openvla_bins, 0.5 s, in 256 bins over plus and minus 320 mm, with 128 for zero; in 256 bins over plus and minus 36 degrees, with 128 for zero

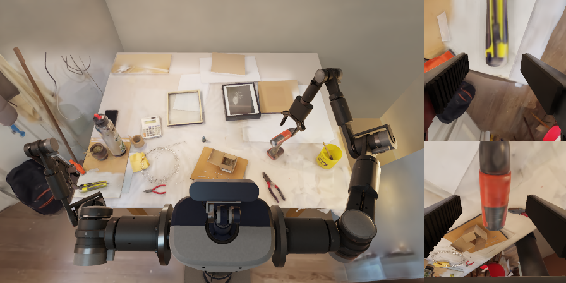R 378 -55 1301, -20 64 74, 58 69 -43, 73. L -671 199 1279, 8 50 86, 24 83 -50, 60. Camera 1293, -1 -52 -85

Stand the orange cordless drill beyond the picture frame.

122 136 134 129 130 135 255 128 128 128 128 128 128 210
